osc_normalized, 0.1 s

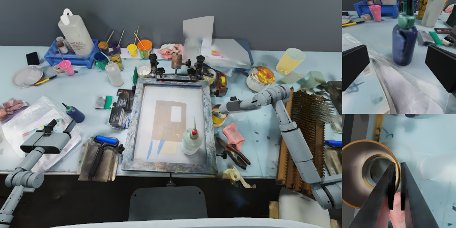R 592 -324 89, 38 4 -93, 10 -100 0, 6. L 543 509 91, 91 -6 -42, -6 -100 0, 88. Base. Head -2 61. Camera 171 -4 827, 49 -3 -87, -3 -100 1

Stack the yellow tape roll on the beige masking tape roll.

[-0.003, 0.001, -0.022, 0.000, 0.000, 0.000, 1.00, 0.000, 0.000, 0.000, 0.000, 0.000, 0.000, -0.99, 0.000, 0.000, 0.000, 0.000, 0.000]
